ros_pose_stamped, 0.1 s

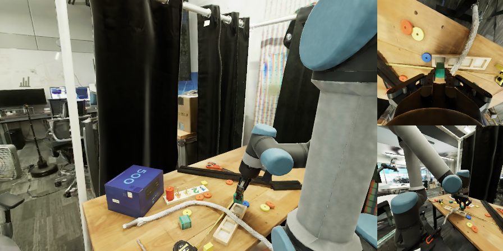R 389 -116 83, 25 6 -97, -24 97 0, 22. Camera 54 478 541, 70 -67 -25, -69 -72 -2
pose: {position: {x: 0.3891, y: -0.1158, z: 0.0826}, orientation: {x: -0.120, y: 0.984, z: 0.016, w: 0.128}}
gripper: {position: 0.0219}

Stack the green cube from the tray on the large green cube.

pose: {position: {x: 0.4226, y: -0.0743, z: 0.0825}, orientation: {x: -0.218, y: 0.967, z: 0.029, w: 0.125}}
gripper: {position: 0.0117}
